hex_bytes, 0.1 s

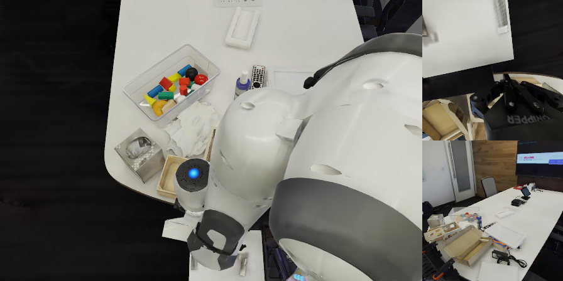R -27 868 196, 0 100 0, -98 0 21, 0. Camera 1008, 1 89 45, 100 -1 0

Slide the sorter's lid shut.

7637F97F1800800800FFF
